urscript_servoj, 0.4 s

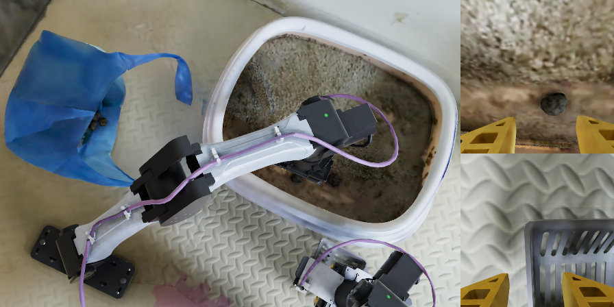R joints -17 64 27 -52 -22 -106, 153 -215 27, 12 35 -93, 99 -4 12, 34. L joints -42 136 122 -79 0 -43, 333 -75 59, -3 4 -100, 1 -100 -4, 39. Camera 39 -65 1136, 24 11 -97, 41 -91 0
servoj([-0.3053, 1.1253, 0.4755, -0.9060, -0.3776, -1.8543]) # right
rq_move(160) # right
servoj([-0.7390, 2.3754, 2.1339, -1.3741, -0.0023, -0.7549]) # left
rq_move(147) # left

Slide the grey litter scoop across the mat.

servoj([-0.3117, 1.1258, 0.4738, -0.9144, -0.3851, -1.8597]) # right
rq_move(162) # right
servoj([-0.7527, 2.4019, 2.0643, -1.2841, 0.0425, -0.7500]) # left
rq_move(145) # left
